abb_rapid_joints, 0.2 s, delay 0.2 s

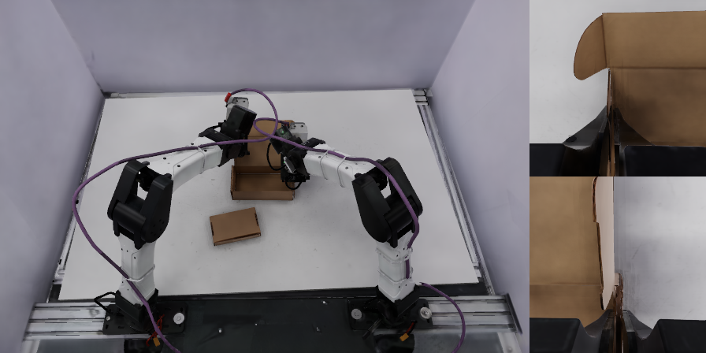R joints 34 115 82 -32 18 32, 386 -83 41, 50 -2 -86, -3 -100 1, 6. L joints -32 116 88 -20 -25 -21, 466 86 95, 73 3 -68, -1 -100 -5, 1. Camera -176 -4 969, 52 0 -85, -2 -100 -1
T_ROB_R: MoveAbsJ [34.5,115.1,81.5,-31.7,18.2,32.0], vmax, fine, tool0;
T_ROB_R: g_MoveTo 6.0;
T_ROB_L: MoveAbsJ [-32.1,116.3,87.6,-20.2,-24.6,-21.1], vmax, fine, tool0;
T_ROB_L: g_MoveTo 1.2;

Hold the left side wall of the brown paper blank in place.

T_ROB_R: MoveAbsJ [34.2,115.3,81.7,-32.7,17.3,32.7], vmax, fine, tool0;
T_ROB_R: g_MoveTo 0.0;
T_ROB_L: MoveAbsJ [-35.7,109.0,68.7,6.0,-33.8,-16.0], vmax, fine, tool0;
T_ROB_L: g_MoveTo 0.0;
